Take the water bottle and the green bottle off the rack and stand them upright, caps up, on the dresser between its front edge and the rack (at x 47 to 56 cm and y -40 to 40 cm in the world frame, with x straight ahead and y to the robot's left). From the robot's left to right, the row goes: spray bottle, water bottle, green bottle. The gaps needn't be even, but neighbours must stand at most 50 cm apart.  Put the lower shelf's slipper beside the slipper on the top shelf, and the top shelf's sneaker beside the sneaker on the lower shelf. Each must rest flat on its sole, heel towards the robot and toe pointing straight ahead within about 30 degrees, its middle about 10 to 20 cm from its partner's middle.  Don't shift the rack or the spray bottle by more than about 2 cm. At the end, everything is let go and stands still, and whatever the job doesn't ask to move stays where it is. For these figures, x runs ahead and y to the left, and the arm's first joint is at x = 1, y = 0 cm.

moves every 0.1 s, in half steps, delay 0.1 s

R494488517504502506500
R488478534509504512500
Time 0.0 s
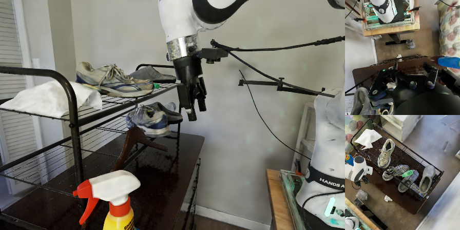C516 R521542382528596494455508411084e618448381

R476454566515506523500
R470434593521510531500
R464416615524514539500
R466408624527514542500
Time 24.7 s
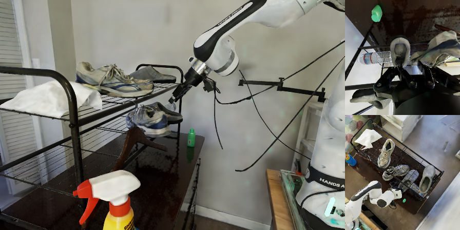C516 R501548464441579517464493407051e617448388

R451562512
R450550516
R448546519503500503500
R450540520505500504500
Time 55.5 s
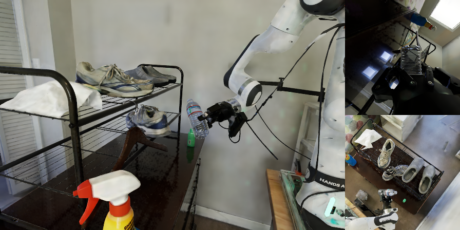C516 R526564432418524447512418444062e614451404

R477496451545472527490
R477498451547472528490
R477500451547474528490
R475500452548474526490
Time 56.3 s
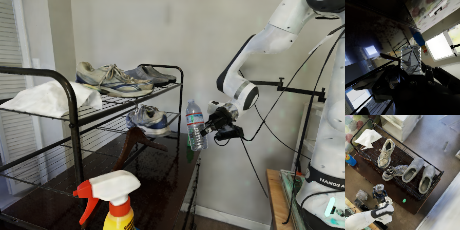C516 R523568412428528436549456425062e612451400

R468498454547476530490
R464500453547478530490
R453508449542482526490
R444514443537484522490
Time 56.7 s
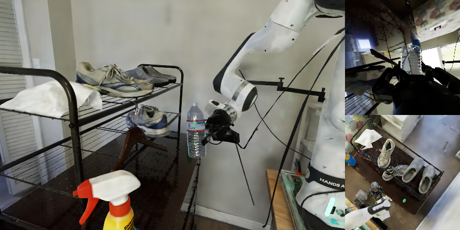C516 R521570402433532433564480426062e612450397

R437520441531486520490
R429526444522490515490
R423532448516494510490
R417540453511498506490
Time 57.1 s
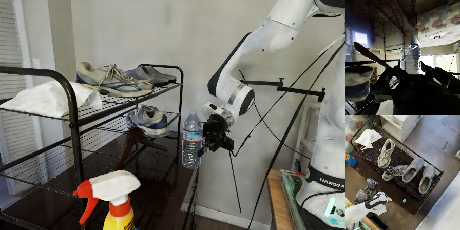C516 R515574391435536433570495429062e609450395

R427532471507498505490
R419536472505500504490
R412538472
R403542467
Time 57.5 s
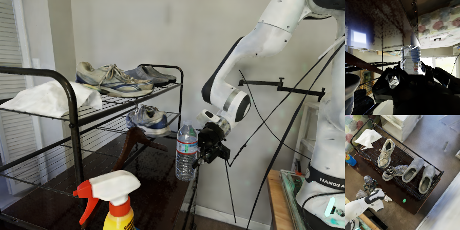C516 R510580382435536433571498429062e603452395

R413536470
R420542481
R428546493
R434546501
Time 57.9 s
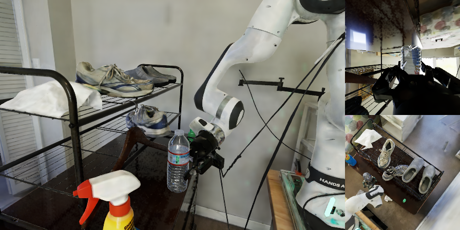C516 R504586376435537433571498430062e595456397

R437544505
R443532505
R447526506
R449520507
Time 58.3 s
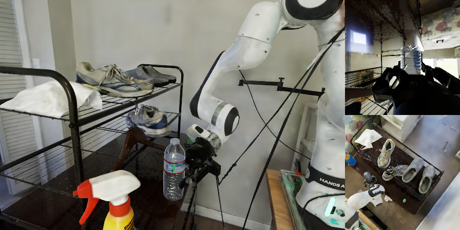C516 R502592375435537434571498429062e588459399

R450518507
R452514508
R453516506e463522495
R455516507e462524493
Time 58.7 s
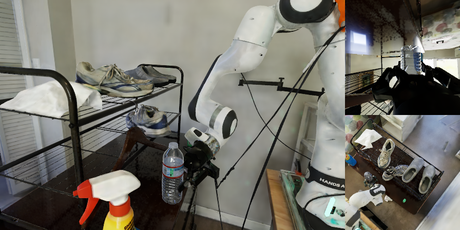C516 R501595375435537434571498429062e586461400

R457514508
R457508508
R457500512500500506490
R457498512500500506490
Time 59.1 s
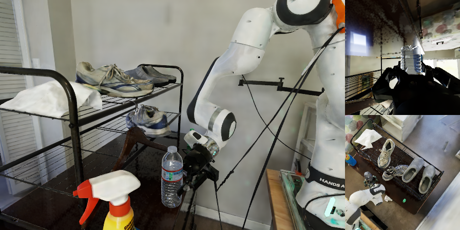C516 R500598375435538434571498429062e583463399

R459498513500500506490
R460498511500500506490
R464498510
R475500506
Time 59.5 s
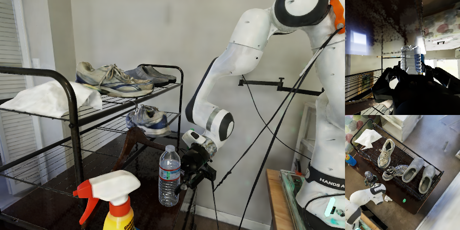C516 R498598376435537434571499429062e582463399

R487500502
hold
hold
R504498499
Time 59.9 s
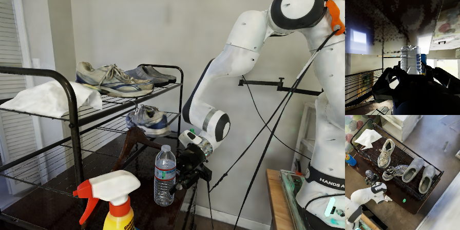C516 R495598376434536434571500430062e580465399

R504498499
R504498499
R504498499
R504498499
R504498499
R504498499
R504498499
R504498499
R504498499
R504496499
R504496499
R504498501
R502498501
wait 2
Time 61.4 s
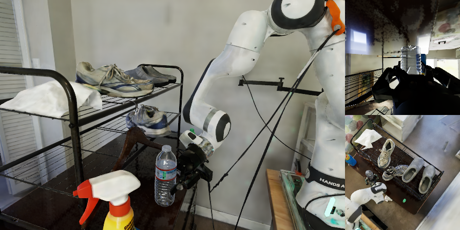C516 R495598376434536434571500429062e580465399

hold
R499498502500500500522
R502500501500500500522
R502500501500500500522
R502500501500500500515
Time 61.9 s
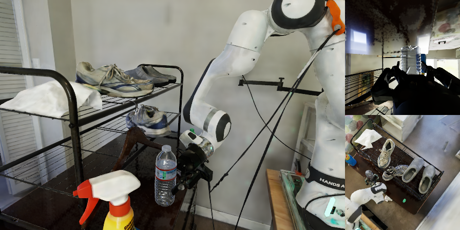C516 R495598376434536434571500429073e581464399

R500500500500500500507
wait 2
R513490516
R528484529
R545474546
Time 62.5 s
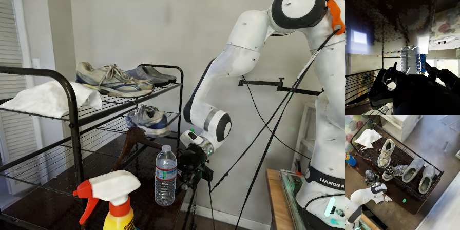C516 R496598377434537434571500429084e581464399

R557466555
R561450554495502496500
R561438550493508491500
R545420529489518479500
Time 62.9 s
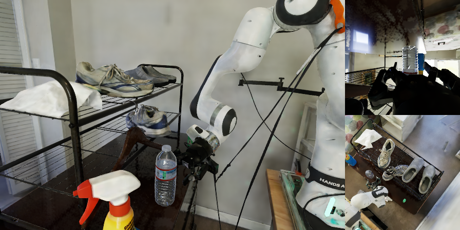C516 R503594385433537436569500428084e587461400

R531406514486524469500
R523398500484530462500
R519394494485532458500
R517394489485534458500
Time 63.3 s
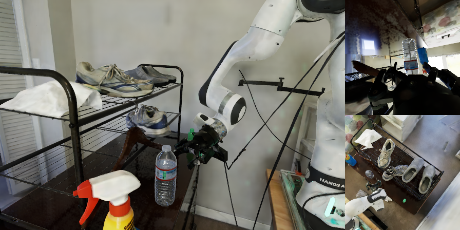C516 R506583390430541442559486420084e601453395

R516394491485534458500
R517396494485536458500
R518398496486536457500
R516398497485538458500
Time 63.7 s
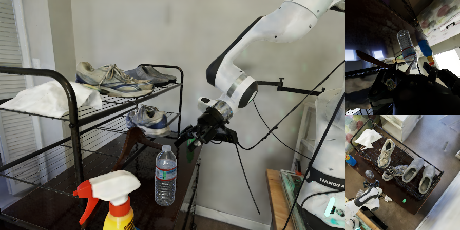C516 R508569389430551450540470413084e621448386

R516398497487538459500
R513400498487538459500
R511402500487540459500
R506404502487542461500
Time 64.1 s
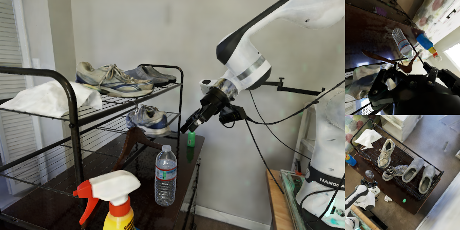C516 R510555389434562458517457411084e639448378

R501408504486544463500
R492410510485544465500
R484410513483546466500
R472410511479546469500
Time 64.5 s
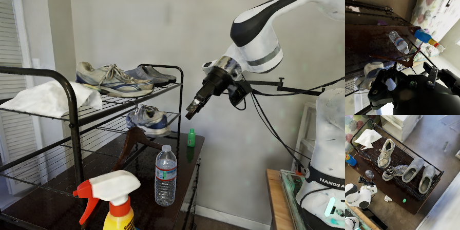C516 R511542389438571466490450414084e650451371

R464412510479546471500
R456416510479546471496
R452420508476546472500
R448420509476546472495e455490484
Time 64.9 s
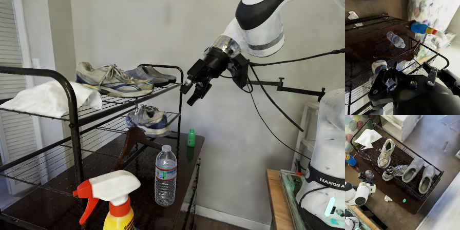C516 R508530391441576472465445425081e652453364

R443422509476546472500
R441422510476546472500
R437424509476548472500
R435424510476548472500
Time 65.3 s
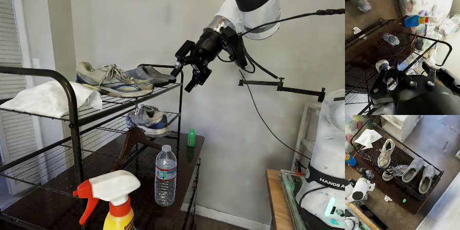C516 R503518392444579477443442442078e649453361

R433424509475548474500
R433424509474546473494
R432424511474546473494
R434424512474546473494
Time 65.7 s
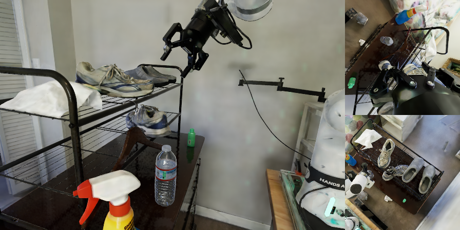C516 R497508393447583481425444464074e642451360

R431422513474548473500
R431426513474548473500
R429428513474548473500
R427438514475548476500
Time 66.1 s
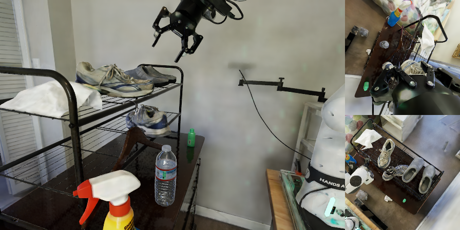C516 R491498394452586483414450489071e634450362

R424444517474550478500
R421456518473550480495
R420464520473550480495
R420476522475552482494
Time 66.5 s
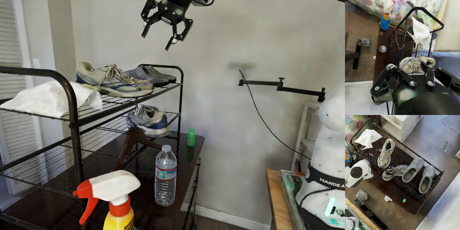C516 R484491395457589485410459516067e626448367

R417484523476552485500
R415492522475552487500
R415498524475554487500
R412500525476554489500
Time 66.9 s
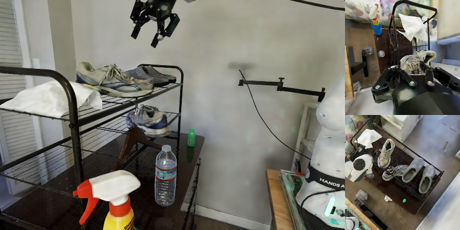C516 R475491398460591488415468541063e617448375

R411500527476554491500
R409500527475554493493
R408500526475556493493
R406500525474556495494
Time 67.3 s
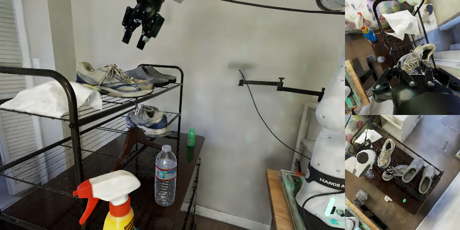C516 R467493401463592492427476565059e608450385

R405502521474556495500
R406506519473556492500
R412506519473552492500
R428504516477540494500
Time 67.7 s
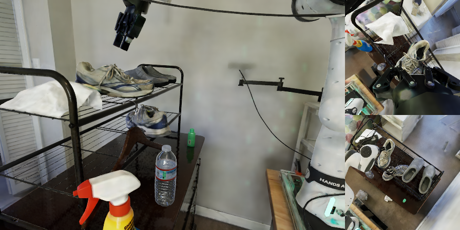C516 R457495404463593494447484583055e599453393

R436504519481536495495
R442504519482534496495
R447504517485532495500
R450504514485528495500
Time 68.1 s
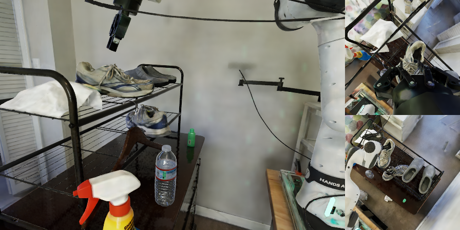C516 R450496405465593494461491592050e591458398

R459504513487522495500
R460504515488520498500e448534502
R462506516491522497500e450532497
R464506512489522496500
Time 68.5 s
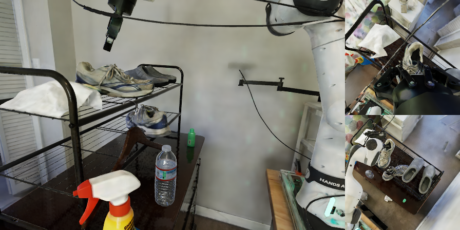C516 R446497407466594494469494595050e586461400

R463506503486520497500
R466506500486516497500
R471508502488512498500
R475508504490510498500
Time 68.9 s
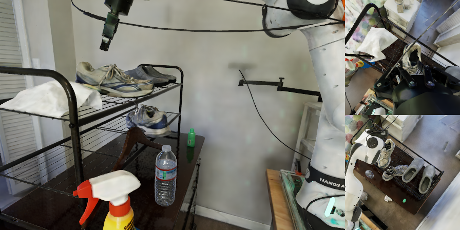C516 R444496408466594495476496597050e583463399

R480508503492508499500
R482508502492508499500
R483508500494506498500
R485506501494504500500
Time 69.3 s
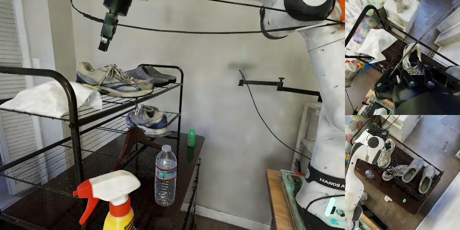C516 R443497408467594494478498597050e581464399

R487502502
R492496504
R497494501
R501492498
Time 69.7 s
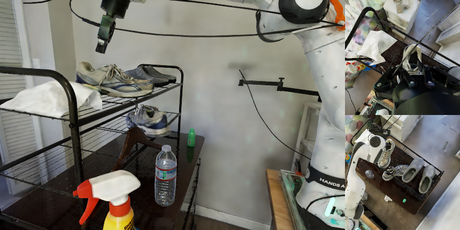C516 R441498408467594493479500598050e579466400

R503496497
R503498497
hold
R504502501
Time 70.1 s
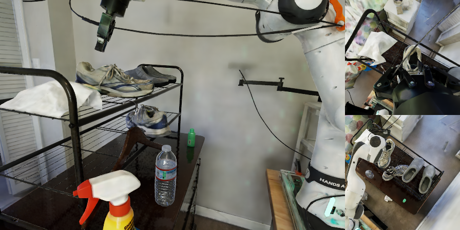C516 R441497408466594492479501598050e579466400

R504502501
R504502501
R504502501
R504502501
R504502501
R504502501
R504502501
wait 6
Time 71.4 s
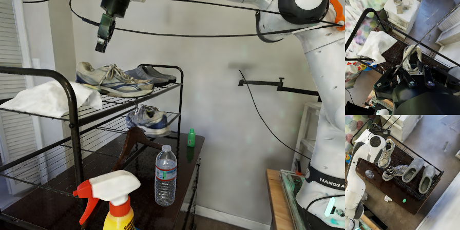C516 R441498408467594492479501598050e579466400

hold
hold
hold
hold
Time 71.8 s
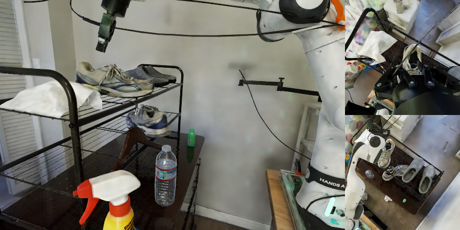C516 R442498408467594493479500598050e579466400

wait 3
R493518495
R489536494
R486552493
R484560492
R483558494e494500487
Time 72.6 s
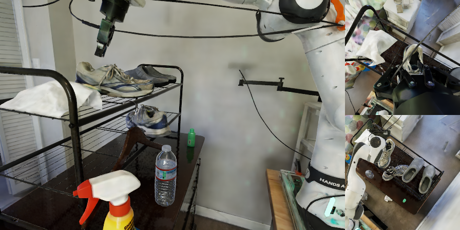C516 R440502408467594492479500598050e579466400

R482552496e491502484
R484534496
R488526493
R487520489
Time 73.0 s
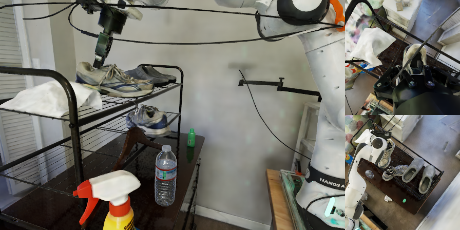C516 R438510408467594492479501598050e579466399

R487520489
R487520489
R489514490e490502479
R487514489e489504477
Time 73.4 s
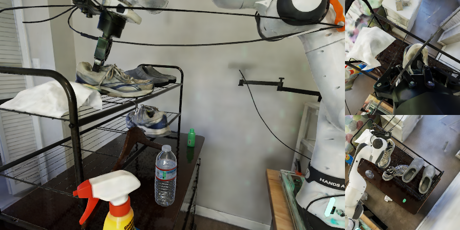C516 R438513408467594492480501598050e578466399

R487514489
R486516486
R488512485
R490510486
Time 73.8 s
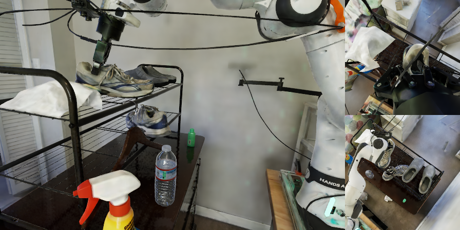C516 R437515408467594492480501598050e577466397

R490506486
R490504486
R490502486
R490502486502498501460
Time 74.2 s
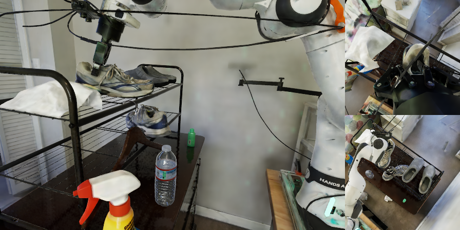C516 R437516408467594492480501598050e577466397

R492502486502498501460
R493502491502500501460e493502485
R494502498500500500462e494502487
R497502503500500500470
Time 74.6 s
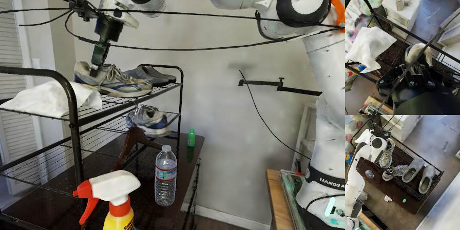C516 R436516406467594492479500598031e577466395

R497502503500500500470
R497502503500500500470
R497502503
R497502503
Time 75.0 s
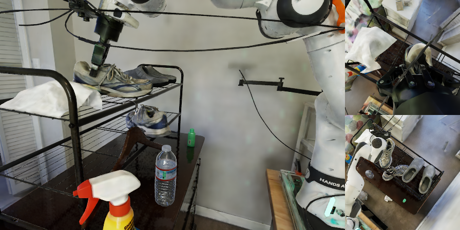C516 R436516406466594492479500598031e577466394

R497502503
R502480501500496500490
R508460496500492500490
R518454496500478500490
R530452494500464500490
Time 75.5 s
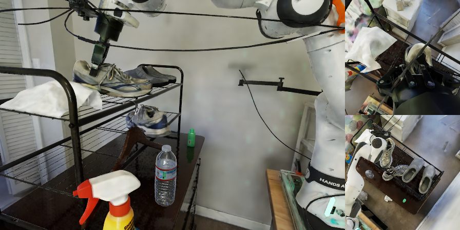C516 R436515406466594492477500597030e577466394

R538460495498452499490
R544468497498446499490
R546474497496444499490
R548478496499444497490
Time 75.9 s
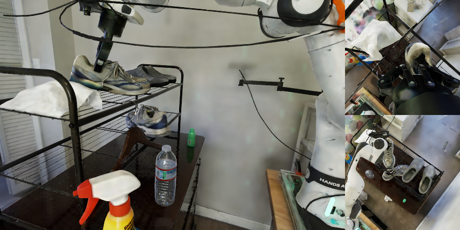C516 R439512406468594485456499590028e578465395

R547480494499442497490
R547480494498442499490
R545478493496442499490
R544480495496442499490
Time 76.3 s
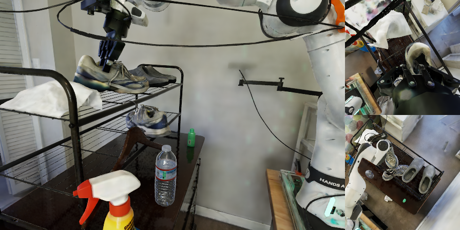C516 R445512405474594477433499574028e579465398

R544480497498442499490
R539482497498442499490
R537484499496442499490
R534486500496442499490
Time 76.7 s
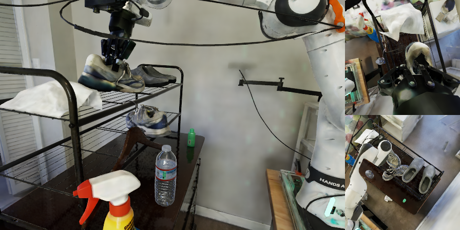C516 R451511405483594472415500552026e579466399

R533488503496442501490
R531488507496442501490
R530490511497442501490
R529490513497442501490
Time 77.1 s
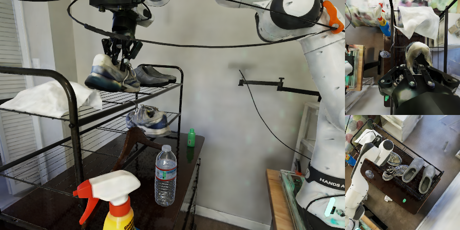C516 R457511403492594467403501525025e577468401

R522504515499452502490
R517514517499462502490
R509516516501474503490
R506522519501480503490
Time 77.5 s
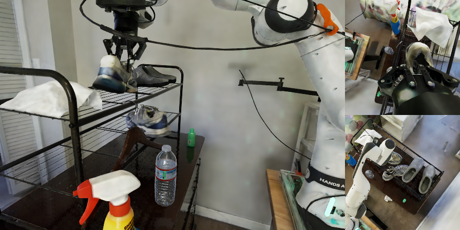C516 R461512403500593464400501503025e575470403

R503524522502486501490
R503526522502488501490
R503522522504492501490e497504503
R502520524504494501490e499502502
